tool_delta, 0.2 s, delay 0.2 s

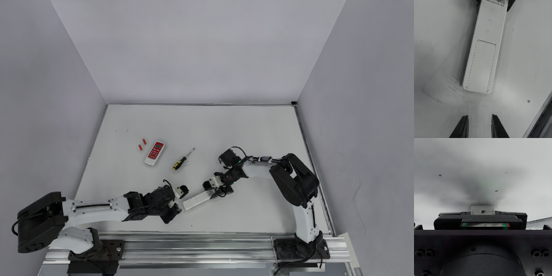R 19 947 342, -69 63 -34, 45 1 -89, 35. L -123 917 264, 46 86 21, 63 -15 -76, 25. Camera 964, 0 83 56, 100 0 0

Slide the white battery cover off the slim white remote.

R501502504500502500465 L502497502494504451499
